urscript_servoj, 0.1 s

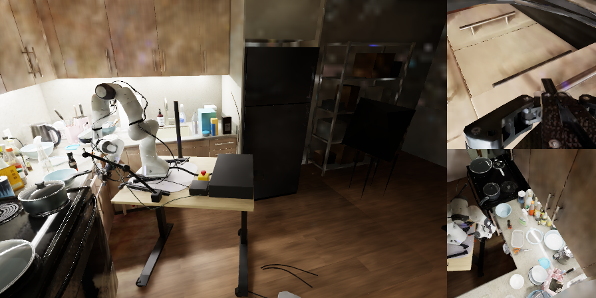R joints -15 26 18 -154 118 152 -127, 323 98 -81, 22 52 -82, -24 85 47, 0. Camera -669 1399 792, 8 -92 -39, -100 -9 0
servoj([-0.2616, 0.4495, 0.3069, -2.6856, 2.0620, 2.6485, -2.2224])
rq_move(254)

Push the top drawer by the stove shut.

servoj([-0.2061, 0.5603, 0.2508, -2.5686, 2.2884, 2.5475, -2.5248])
rq_move(255)
